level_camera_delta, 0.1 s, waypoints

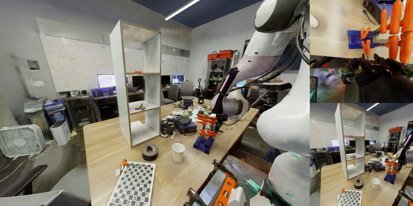R 475 414 661, 3 97 24, 66 -20 72, 37. Camera 602, 0 28 96, 100 1 0

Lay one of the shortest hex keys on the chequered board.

R502520508500499499501
